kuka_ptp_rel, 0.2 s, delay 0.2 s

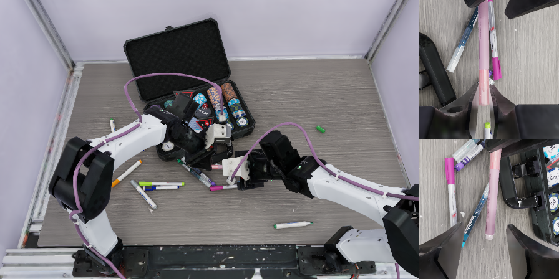R joints 40 74 37 -6 -20 -55, 239 -60 95, 29 70 -65, 89 4 44, 51. L joints -32 102 70 -39 42 45, 256 30 94, -15 -70 -70, -98 0 21, 11. Camera -159 8 951, 50 2 -86, -1 -100 -3

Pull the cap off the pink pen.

R: PTP_REL {A1 0.51, A2 1.29, A3 0.01, A4 1.49, A5 0.44, A6 0.48}
R: GRIP(51.8)
L: PTP_REL {A1 0.05, A2 -0.10, A3 -0.18, A4 0.04, A5 0.02, A6 0.09}
L: GRIP(0.0)
